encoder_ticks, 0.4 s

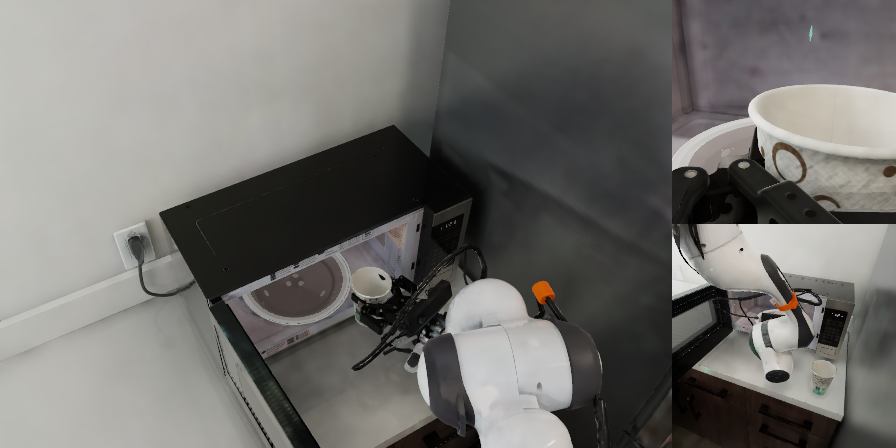R joints -9 34 -12 -120 134 102 23, 712 -75 177, 89 46 2, 46 -89 -3, 77. Camera -77 287 1253, 66 -25 -71, -35 -94 0
1946,2440,1912,680,3569,3210,2313,77

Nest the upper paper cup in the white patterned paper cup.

1915,2375,1884,580,3557,3160,2278,77
